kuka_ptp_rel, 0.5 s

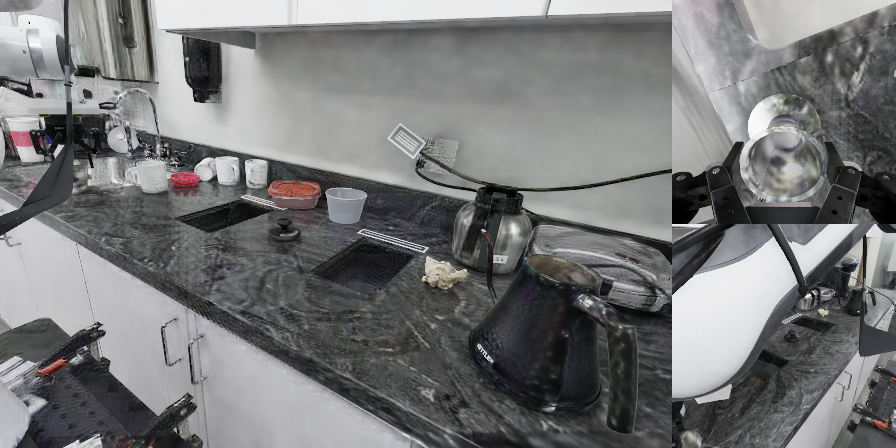R joints 41 36 21 -87 -15 121 -6, 382 595 101, 2 0 -100, 94 -33 1, 73. Camera 10 -465 335, 80 48 -36, 54 -84 7

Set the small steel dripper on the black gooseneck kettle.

PTP_REL {A1 0.11, A2 0.03, A3 -0.14, A4 0.15, A5 0.09, A6 -0.04, A7 -0.09}
GRIP(32.9)
